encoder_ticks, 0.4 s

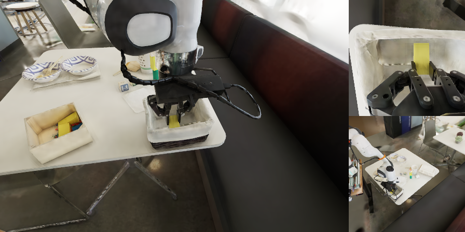R joints -41 36 -2 -111 3 147 -75, 454 -418 56, 0 1 -100, -51 86 1, 29. Camera 114 -511 408, 70 18 -69, 28 -96 2
1586,2460,2026,789,2080,3719,1194,29

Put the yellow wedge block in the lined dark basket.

1586,2513,2028,829,2079,3743,1191,0
